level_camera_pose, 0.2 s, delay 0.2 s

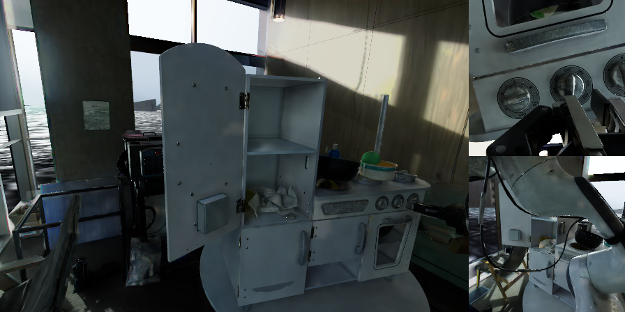R 644 339 748, -29 21 93, -94 -23 -24, 27. Camera 746, 1 22 97, 100 -3 0
R661585437471521593406477476027

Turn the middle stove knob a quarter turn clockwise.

R659589446472524593405480476026
